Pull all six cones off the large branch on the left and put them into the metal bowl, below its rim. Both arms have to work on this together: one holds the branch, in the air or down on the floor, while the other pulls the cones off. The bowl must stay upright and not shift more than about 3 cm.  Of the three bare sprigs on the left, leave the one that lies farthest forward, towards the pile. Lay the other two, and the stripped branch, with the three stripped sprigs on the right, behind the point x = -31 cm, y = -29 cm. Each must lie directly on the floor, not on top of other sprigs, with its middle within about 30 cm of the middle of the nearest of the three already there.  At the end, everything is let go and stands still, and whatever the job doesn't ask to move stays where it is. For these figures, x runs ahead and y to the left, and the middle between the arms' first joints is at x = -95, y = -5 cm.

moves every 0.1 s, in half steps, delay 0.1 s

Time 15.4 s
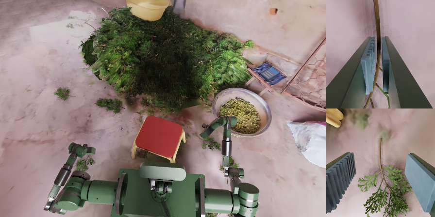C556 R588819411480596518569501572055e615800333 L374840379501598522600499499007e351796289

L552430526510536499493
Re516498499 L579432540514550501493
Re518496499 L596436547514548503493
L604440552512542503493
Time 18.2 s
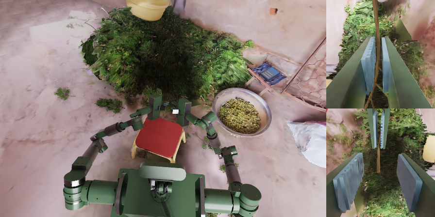C556 R527747425456549575504417556037e603781357 L518753435566545560491584447007e406772377

Re487508493
R498502498
hold
hold
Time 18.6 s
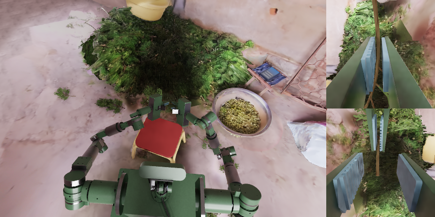C556 R526747425455548575504417555037e602782356 L518753435566545560491584447007e406773377

R505508508500500500494
R507516516500500500494
R506522522500500500494
R504524528500500500495e489522481
R498520524500500500493e479520484
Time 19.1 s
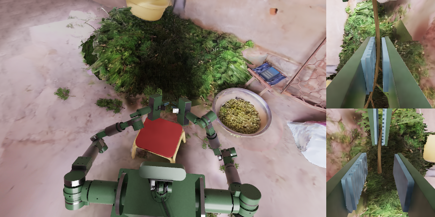C556 R528751430456548575503417556028e602784354 L518753435566545560491585447007e406773377

R489514517500500502494
R493506509500500500476
R498502502500500500477
R498502500500500500494
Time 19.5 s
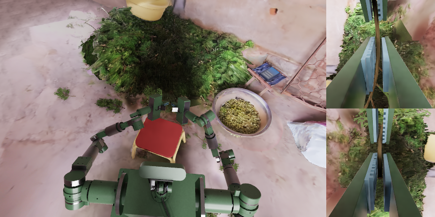C556 R527753432455548576505417555007e600786353 L518753435566545560491584447007e406773377

R498502500500500500494e490504497
R500500500500500500494
hold
hold
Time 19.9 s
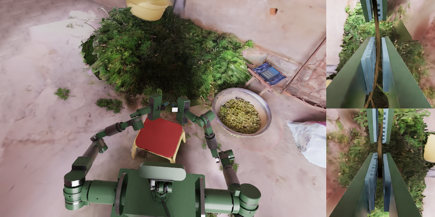C556 R526753433455548576505417555007e600786352 L518753435566545560491584447007e406773377

hold
L500500500500500500514
L500500500500500500513
L500500500500500500505
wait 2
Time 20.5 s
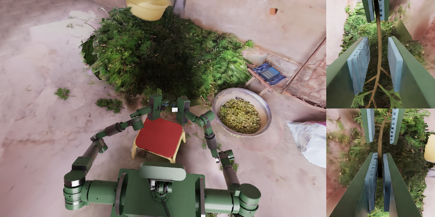C556 R526753432455548575504417555007e599786352 L518753435566545560491584447020e406773377

hold
L494496494500500500509
L485492489500500500509
R522502500496506502494 L462480471500498500524
R542504499492512507494 L440470454500496502522e485516487
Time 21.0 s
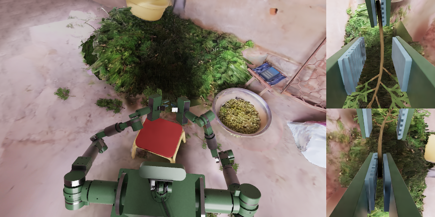C556 R527753432456548576505417556007e600787352 L516751432567544560491585448037e404773377

R584512500489518511494e517518481 L411482459504492506539e468524478
R618520501485524515494e532524474 L389496464506490506532
R630530492483526517494 L376520483505488508516
R633536482483524515494 L370540500505488508500
